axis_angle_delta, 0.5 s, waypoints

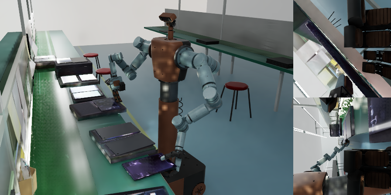R 310 -283 156, 21 94 25, 44 -32 84, 143, tips -80 -43 124, -125 -203 92, -99 -214 89, -14 -82 62, 5 -92 52. L 459 584 1, 86 -40 33, 43 20 -88, 42, tips -74 77 106, -77 127 112, -55 142 112, -12 83 63, 8 92 53. Base. Camera 1184 1664 858, -48 -81 -34, -86 51 0

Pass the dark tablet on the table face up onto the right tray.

right position: 0.5 0.0 0.0; gripper: 14.5; thumb: 0.0 0.0 0.0; index: 0.0 0.0 0.0; middle: 0.0 0.0 0.0; ring: 0.0 0.0 0.0; little: 0.0 0.0 0.0
left position: -0.1 -0.1 -0.1; rotation: -0.03 0.97 -0.25 0.3; gripper: 0.0; thumb: 0.2 0.8 -0.8; index: 0.5 -1.1 -0.4; middle: 1.5 -4.3 -2.2; ring: 0.0 0.0 -0.1
base: 0.0 0.0 0.0
